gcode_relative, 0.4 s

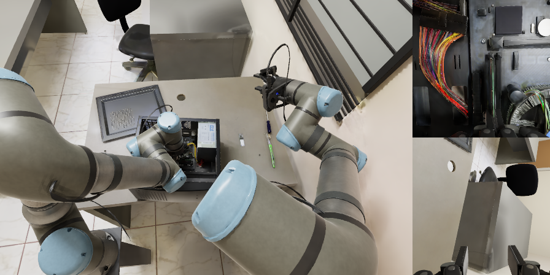R 496 -322 388, 79 31 -53, 49 20 85, 46. L 342 13 74, 0 0 -100, 99 -14 0, 3. Camera -60 -14 980, 48 -12 -87, -13 -99 6

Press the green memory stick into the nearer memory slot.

T1 G91 G1 X0.0 Y0.3 Z0.1
T2 G91 G1 X0.5 Y-1.1 Z-3.5 A0.0 B0.0 C0.0 S0.1
